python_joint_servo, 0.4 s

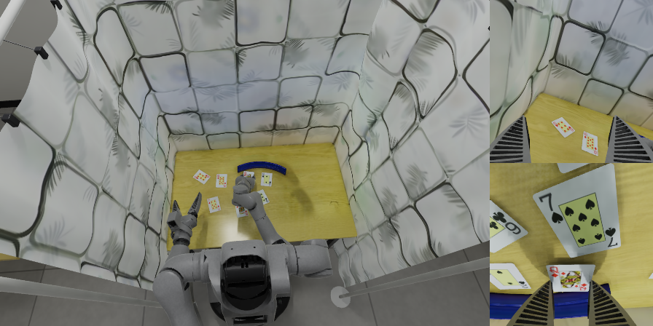R joints -68 10 -26 -103 -143 51 65, 559 -38 27, 66 -15 -74, 21 98 -1, 53. L joints 141 -18 -9 -168 -16 30 -12, 359 256 246, 94 0 -34, 11 -94 31, 119. Camera -147 -12 1447, 49 -1 -87, -6 -100 -3
right.servo_j([-1.185, 0.169, -0.453, -1.797, -2.503, 0.898, 1.128])
right.gripper.move(0.053)
left.servo_j([2.466, -0.310, -0.149, -2.932, -0.279, 0.522, -0.214])
left.gripper.move(0.119)

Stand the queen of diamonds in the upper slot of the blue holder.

right.servo_j([-1.190, 0.183, -0.445, -1.833, -2.490, 0.933, 1.151])
right.gripper.move(0.046)
